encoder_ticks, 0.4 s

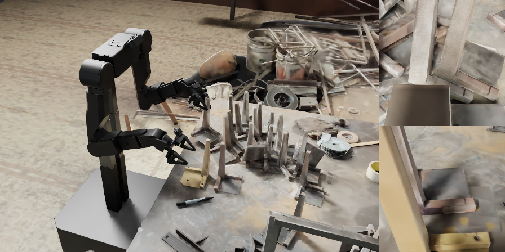R joints 2 4 -3 -113 -5 0 43, 444 -226 131, 93 1 -37, 0 -100 -2, 99. L joints 2 -6 -1 119 20 -19 -59, 412 129 168, 79 -42 -44, -45 -89 2, 22. Camera 923 -1520 1234, -29 77 -56, 94 35 0
2067,2093,2019,766,1987,2049,2536,99,2069,1985,2038,3400,2275,1827,1375,22

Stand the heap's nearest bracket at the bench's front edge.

2067,2093,2019,766,1987,2049,2536,99,2073,1985,2040,3412,2279,1828,1378,0
